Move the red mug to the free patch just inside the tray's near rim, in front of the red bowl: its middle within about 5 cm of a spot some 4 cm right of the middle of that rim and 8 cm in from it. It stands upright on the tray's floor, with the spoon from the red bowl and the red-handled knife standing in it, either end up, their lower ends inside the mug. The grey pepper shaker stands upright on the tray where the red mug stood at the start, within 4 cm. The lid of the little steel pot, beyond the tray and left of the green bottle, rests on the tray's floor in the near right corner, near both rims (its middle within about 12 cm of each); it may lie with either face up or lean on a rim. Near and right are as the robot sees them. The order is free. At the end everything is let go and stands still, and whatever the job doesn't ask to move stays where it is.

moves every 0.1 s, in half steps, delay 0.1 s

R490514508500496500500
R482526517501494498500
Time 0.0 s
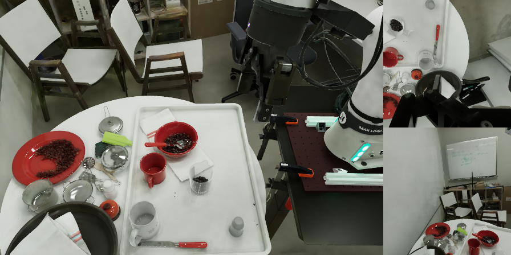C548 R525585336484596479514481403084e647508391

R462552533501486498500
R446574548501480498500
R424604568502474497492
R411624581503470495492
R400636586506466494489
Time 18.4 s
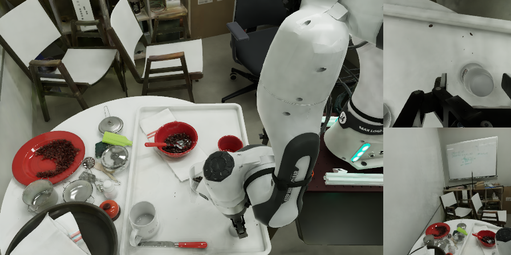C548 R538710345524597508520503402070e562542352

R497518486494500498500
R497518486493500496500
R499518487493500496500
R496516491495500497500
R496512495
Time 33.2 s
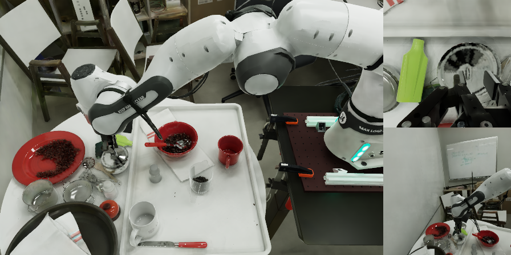C548 R432705406504600500506500400027e538590391

R481536504499494509500
R478526505499496509500
R475520506499496509500
R477516507500496507500
R477514507500496507500
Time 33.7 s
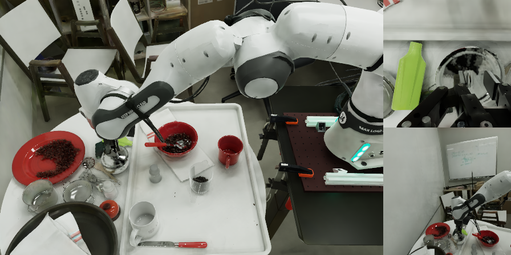C548 R433708406503600501507500400027e538592391

R478516505500496507500
R480516506498496506500
R478514505498496506500
R476504504500498507500
R476492501500498507500
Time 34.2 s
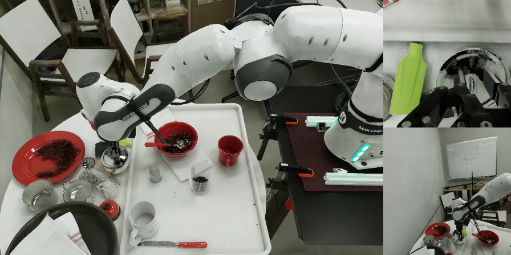C548 R433711407503600500508500400027e539595392

R482492495
R484492495
R484492495
R488492497
R493494500
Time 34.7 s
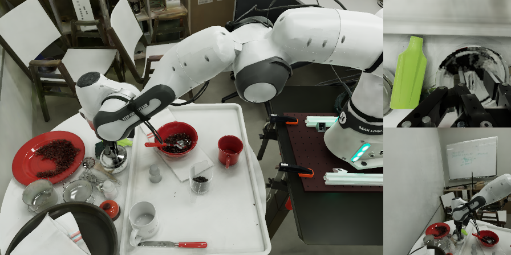C548 R431711407501600500508500400027e539597392

R496494500
R499496502
hold
hold
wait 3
R503498499500500500473
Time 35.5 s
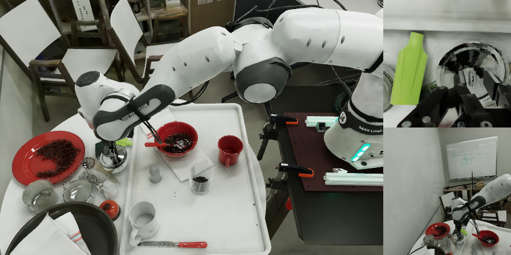C548 R430710407500600500508500400027e539597393

R503498499500500500473
R503498499500500500476
R503498499500500500485
R503498499501500498494
R506498499
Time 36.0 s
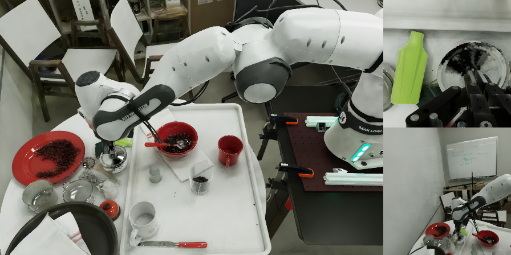C548 R430710407499600500508500400003e539597392

R506500499
R506498499
R504498498
R504498498
R504498498
R504498498
R506468499
R504438500
R508388503
R512348508
R554350530
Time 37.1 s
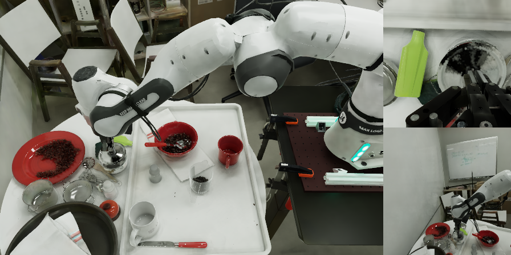C548 R429703406500600501508501400003e539589392

R601366550
R652418571
R711480582498500489498
R769548588497502479498
R808598589494502472498
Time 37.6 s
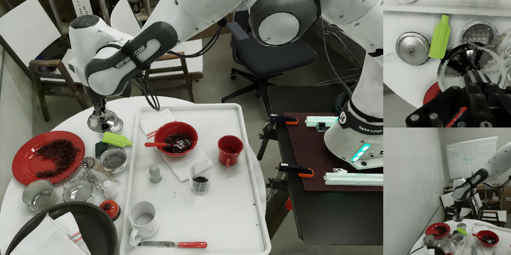C548 R429670416488599503510504401003e543558392

R821614584494502472498
R811600577493502477498
R782566571494502484498
R737524568494502494498
R685486570
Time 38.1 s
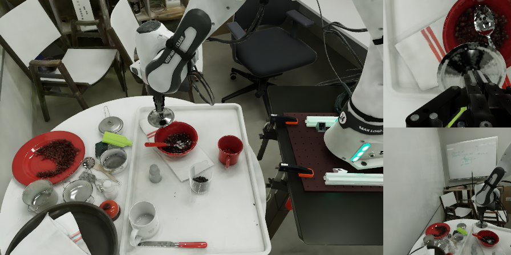C548 R478686434502600502511502401003e553540399

R654468574496500507498
R642464579496500510498
R636468584498500511498
R631484585498500511498
R627498588501500510498
